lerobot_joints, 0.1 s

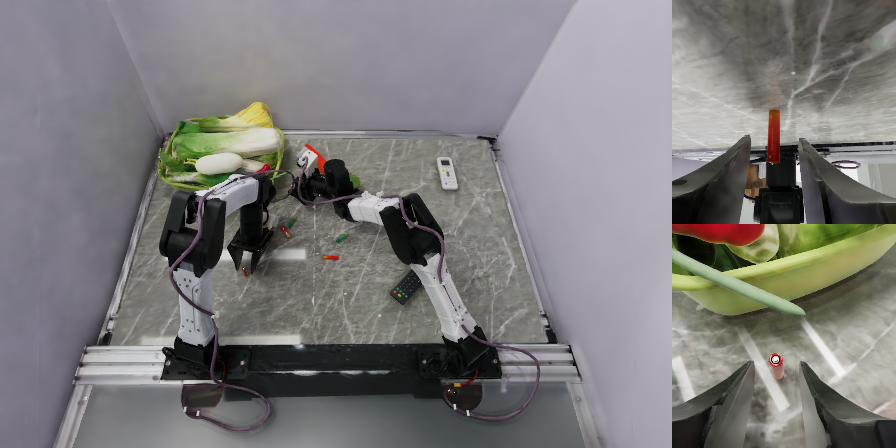R joints 34 146 100 28 -25 -7, 515 119 41, 49 84 -25, 86 -50 0, 39. L joints -16 120 82 -74 -1 -1, 251 235 34, -34 11 -93, -27 -96 -1, 40. Camera -181 20 953, 52 -3 -85, -1 -100 2
{"right_j1.pos": 33.5, "right_j2.pos": 145.5, "right_j3.pos": 100.4, "right_j4.pos": 28.3, "right_j5.pos": -24.9, "right_j6.pos": -6.7, "right_grip.pos": 43, "left_j1.pos": -16.3, "left_j2.pos": 119.6, "left_j3.pos": 82.3, "left_j4.pos": -74.4, "left_j5.pos": -0.6, "left_j6.pos": -0.8, "left_grip.pos": 45}

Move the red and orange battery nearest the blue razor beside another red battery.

{"right_j1.pos": 33.5, "right_j2.pos": 145.5, "right_j3.pos": 100.4, "right_j4.pos": 28.3, "right_j5.pos": -24.9, "right_j6.pos": -6.7, "right_grip.pos": 44, "left_j1.pos": -16.2, "left_j2.pos": 119.0, "left_j3.pos": 82.2, "left_j4.pos": -74.9, "left_j5.pos": -0.6, "left_j6.pos": -0.7, "left_grip.pos": 45}
